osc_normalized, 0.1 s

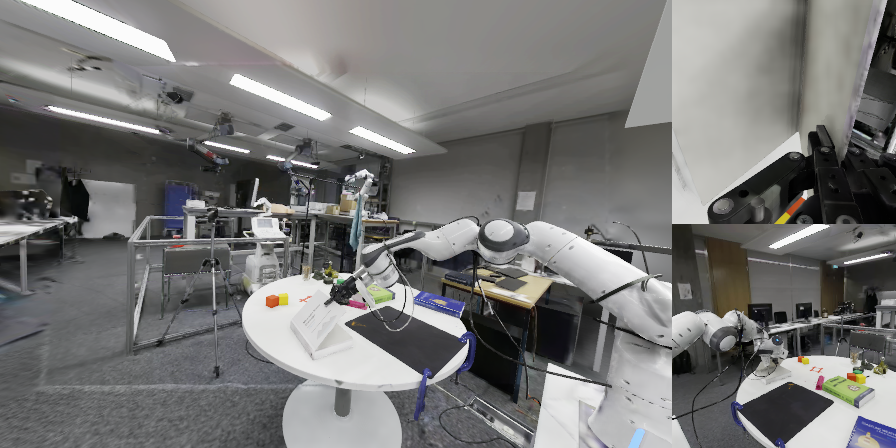R 820 270 138, 40 66 -64, 11 66 75, 4. Camera 149 871 547, 74 -67 -7, -67 -74 8

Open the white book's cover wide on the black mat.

[0.001, -0.001, 0.004, 0.000, 0.000, 0.000, 1.00]
